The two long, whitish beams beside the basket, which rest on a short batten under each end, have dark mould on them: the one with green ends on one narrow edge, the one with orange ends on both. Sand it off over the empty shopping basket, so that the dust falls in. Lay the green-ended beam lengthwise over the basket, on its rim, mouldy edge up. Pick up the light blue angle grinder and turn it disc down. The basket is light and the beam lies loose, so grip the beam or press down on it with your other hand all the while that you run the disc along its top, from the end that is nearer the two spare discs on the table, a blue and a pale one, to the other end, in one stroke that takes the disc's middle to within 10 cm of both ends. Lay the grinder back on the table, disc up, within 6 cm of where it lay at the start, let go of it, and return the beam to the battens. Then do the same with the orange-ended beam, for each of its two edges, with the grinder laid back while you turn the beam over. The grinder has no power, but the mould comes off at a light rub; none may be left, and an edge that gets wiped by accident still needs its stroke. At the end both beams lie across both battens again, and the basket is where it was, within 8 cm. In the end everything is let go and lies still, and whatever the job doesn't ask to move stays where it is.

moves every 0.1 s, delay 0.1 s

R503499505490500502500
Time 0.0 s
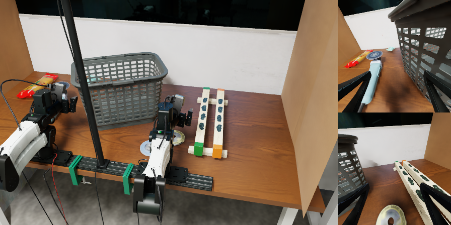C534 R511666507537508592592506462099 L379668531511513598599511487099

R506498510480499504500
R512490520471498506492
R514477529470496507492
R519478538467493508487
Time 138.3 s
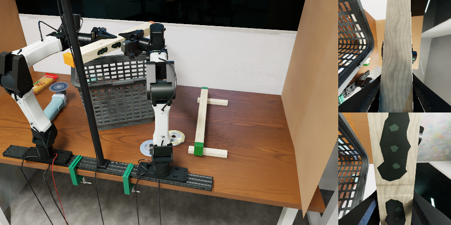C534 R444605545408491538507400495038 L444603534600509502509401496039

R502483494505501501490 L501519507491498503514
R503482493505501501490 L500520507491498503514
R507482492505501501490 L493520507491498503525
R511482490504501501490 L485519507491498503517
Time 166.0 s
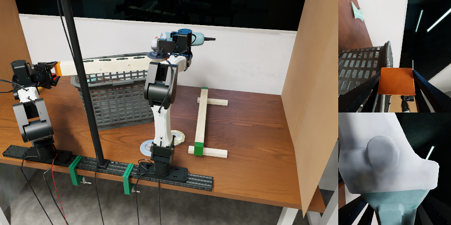C534 R502612566477497597501400497061 L374635538546500589498400500054

R431538489490492494490
R434538489490493494490
R439538489490495493490
R443539490490496493490
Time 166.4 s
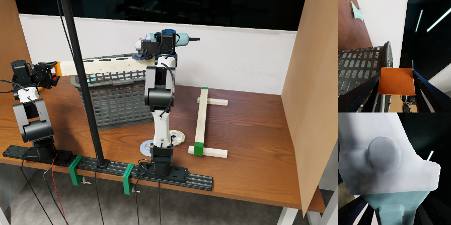C534 R483612563473498596500400498061 L374635538546499589498400500054

R445539489491497492490
R444540489491497492490
R443540488491497491490
R442541488491496490490
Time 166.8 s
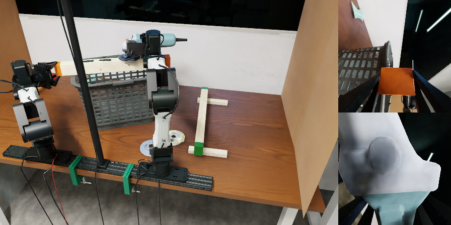C534 R468612560473498596500400498061 L374635538546499589498400500054

R442541488491496489490
R443542488491496489490
R442542489491496488490
R441543490491496487490
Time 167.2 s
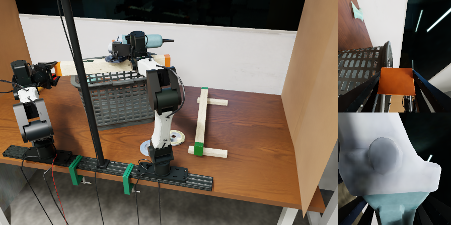C534 R453612556473498596499400498062 L374635538546499589498400500054

R440543492491496487490
R439543494491496486490
R436543495492496485490
R434543494492495485490
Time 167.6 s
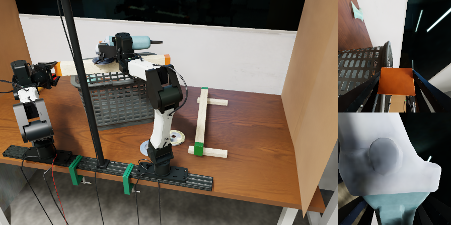C534 R440612552474498596499400497062 L374635538546499589498400500054

R433544493492495484490
R433544492492495484490
R434544491493495483490
R434545490493495483490 L501498499
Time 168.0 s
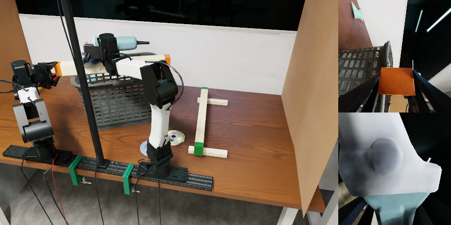C534 R425612550474498597499400497062 L374635538546499589498400500054

R439545491493495482490 L501498499
R443545491493495482490 L501498499
R452545493493494482490 L501498499
R459545493494494482490 L501498499
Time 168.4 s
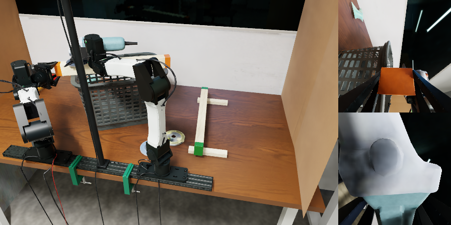C534 R413612548474497597499400497062 L374635538546499589499400500054

R468533493495494486490 L501498499
R473522493497494489490 L501498499
R477509492499494493490
R481496491500494496490
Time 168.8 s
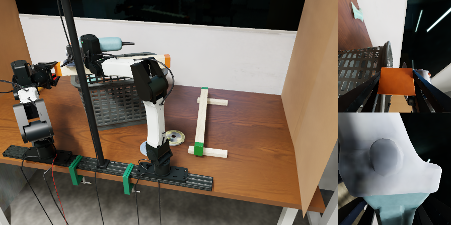C534 R411612547475497597499400497062 L374635538546499589499400500054

R486483491501494498490
R491470491502494500490
R493461492502494500490
R496453492503494501490
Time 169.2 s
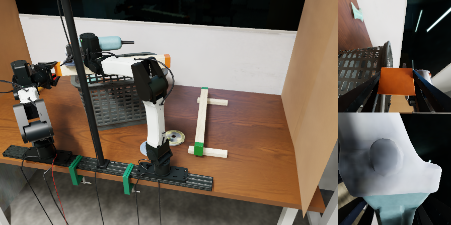C534 R410611547474500597496400499062 L374635538546499589499400500054

R497451493505495503490
R499450493506496506490
R500456493505498506490
R501464494505498506490
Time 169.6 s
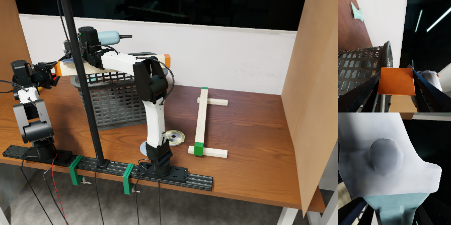C534 R409606546470502595493400500062 L374635538546499589499400500054

R501470495504499505490
R500474495504499505490
R500473495504499505490
R501473495504499505490
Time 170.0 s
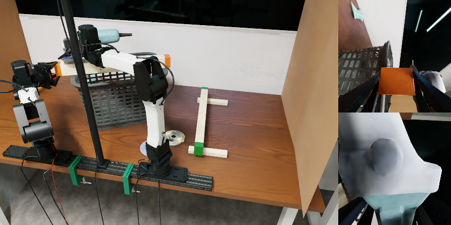C534 R409604546470501595494400499061 L374635538546499589499400500054

R502474495504499505490
R502478495503499504490
R502486496502499503490
R501494497
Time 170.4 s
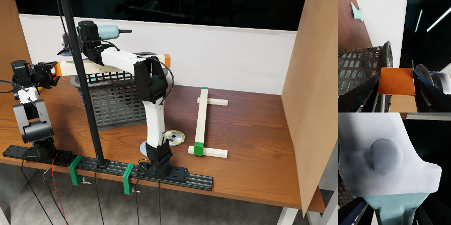C534 R409598546470497595497400496062 L374635538546499589499400500054

R501499498
R501500498
R501500498
R501500498
R501500498
R502500499
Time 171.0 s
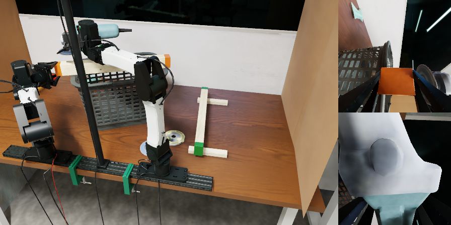C534 R409598546469497595498400496061 L374635538546499589499400500054

R502500499
R502500499
R501500498
R501500498
R508497496496498507490
R514493492492497513490
R521488486487494522490 L501499500499501500514
R528478484485493530490 L500499500500501500513
R534469482483494538490 L495499501500498500530
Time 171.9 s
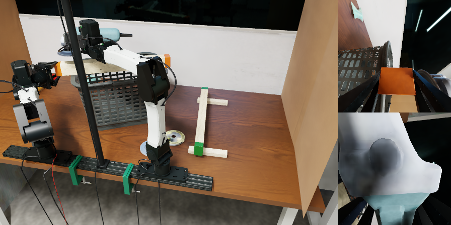C534 R410600543464506593506401508062 L376635537549500587499400500060

R536464481482495542490 L481495507501490499519
R533462480481495545490 L468495511501483499511
R529461480480494547490 L457495513500478499500
R523464483478494549490 L450489514500474499500
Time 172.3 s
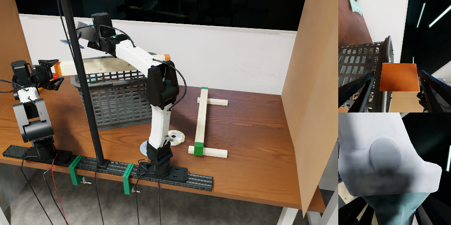C534 R422596537458513590538413530062 L376636537551500586499400501086

R519467485477493549490 L446482514501471500500
R514472491477493549490 L449467513502472501500
R510477495476492548490 L453452511504474502500
R506484501474492546490 L461438507505479503500
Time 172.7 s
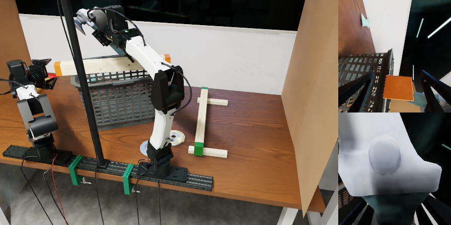C534 R429588533449512585570447549062 L367635540538503593497400505086

R504488505473491545490 L467432505505482502500
R501492508472491544490 L487431501505487509500
R500495510471491544490 L505433497505490517500
R499499513471490543490 L523436492506494527500
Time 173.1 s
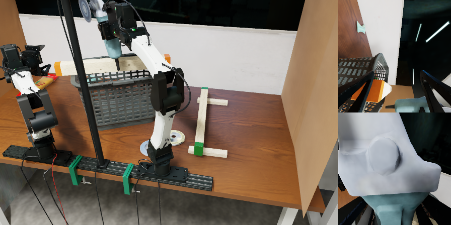C534 R433585534441509580580496559061 L365619540533506594498400507086

R497507516470489541490 L530435489508496534500
R496519521467488537490 L531439486511498540500
R494533526464487534490 L529442485513500543500
R493545531463487530490 L524451487514502545500
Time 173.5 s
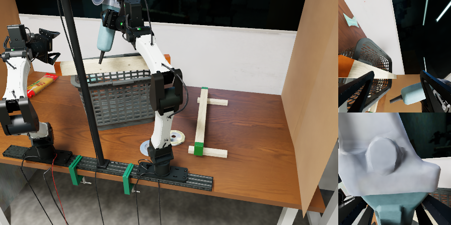C534 R436576535433496574565543562062 L385603533547515587527404502086

R492552536462488528490 L522455490516503545500
R492554537464489523490 L520460491519505545500
R492553539467490520490 L519463493520507545500
R493551536474494511490 L518468496522507544500
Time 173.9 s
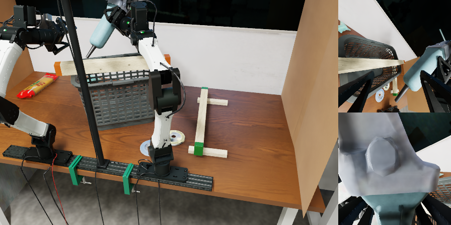C534 R437577538425490566537575554062 L403593523560529574562424480086

R493547532481497504490 L519472500524508543500
R494543529486500499490 L518480504524507541500
R494539527491501497490 L518483507525505538500
R496537528493502496490 L516491514523501535500
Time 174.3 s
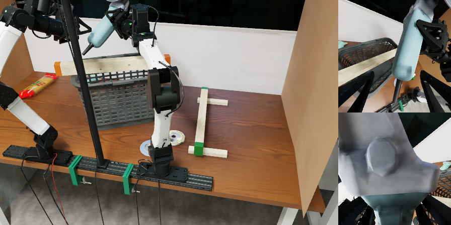C534 R437580539422491562526585545061 L419589517565545561576460449086

R496538528493503495490 L513499521521498532500
R497537527493503495490 L498494522518492520500
R498530522494503495490 L487488521515488510500
R500517513497503497490 L481483517512487503500
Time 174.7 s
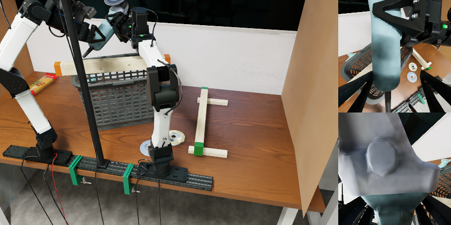C534 R435587544422496562527587540062 L429594517557557559576492435087

R502502503 L480482516510488500500
R503488495505501500490 L482484515508488499500
R502482491506499501490 L483485514507488499500
R501482490505499501490 L485487513506489499500
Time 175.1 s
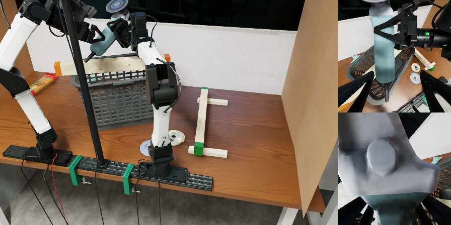C534 R435594549424502565532588535061 L428592518555555563577496436087

R501484491504499501490 L488492511504491500500
R501485491504499501490 L491497509502492500500
R501485491504499501490 L494499507501494500500
R501485491503499501490 L496501505500496500500
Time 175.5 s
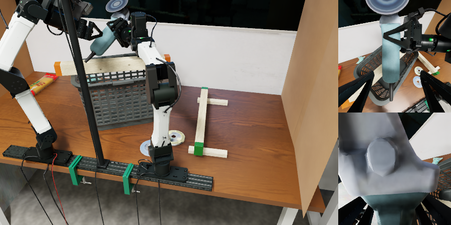C534 R435594548424501565532588536061 L425589520551552568580499440087

R501486492503499501490 L499501503
R501487493503499501490
R500489494
R500492497
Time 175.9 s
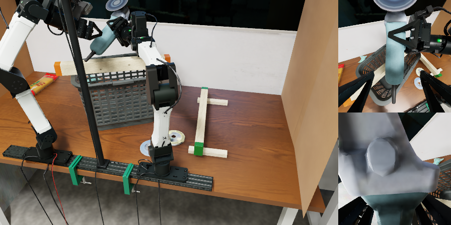C534 R436592547424500565532587537061 L425589521549552570582499443087

R499495499
R499498501
hold
R500502502
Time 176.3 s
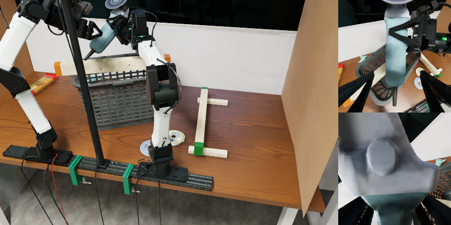C534 R436589546424498564531587539061 L425589521549552570582499443087

R500503502
R500503502
R500503502
R500503502
R500503502
R500503502
R500503502
R500503502 L502503504499501501500
R500502502 L505506508
R500503502 L512514518497502503500
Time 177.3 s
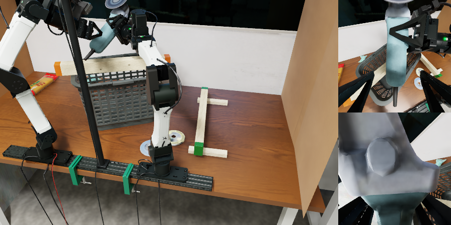C534 R436589546424498564531587539061 L424590522549552570583499444087

R500502502 L520522526496503505500
R500502502 L526532531495503506500
R499502501 L529537532495504506500
R499502501 L522531524496504505500
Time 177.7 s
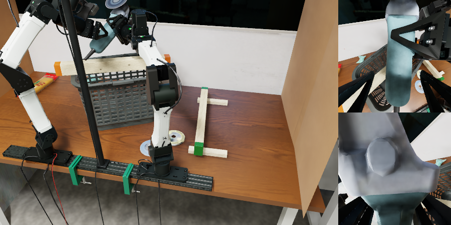C534 R436589546424498565531587539061 L429594531548554569583497444087

R499502501 L516526518498504505500
R499502501 L511517509499503504500
R499502501 L506512504499503503500
R499502501 L504510502499502503500
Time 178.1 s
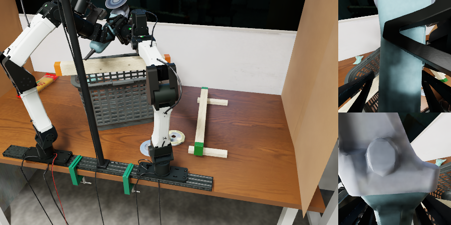C534 R436589546424498565531587539061 L433599536548556567582498443087

R499502501 L504510502499502503500
R499502501 L504509503499501503500
R499502501 L504509503499501503500
R499502501 L503508502500501502460
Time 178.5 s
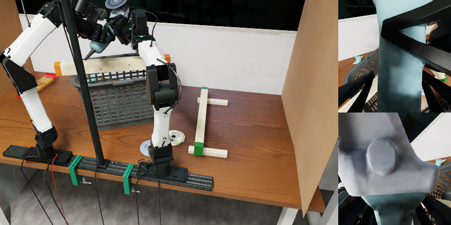C534 R436589546424498565531587539061 L434600536548557567582498443087

R499502501 L502506501500501502460
R499502501 L500502500500501501460
L497501500500500502460
L498501500500500502460
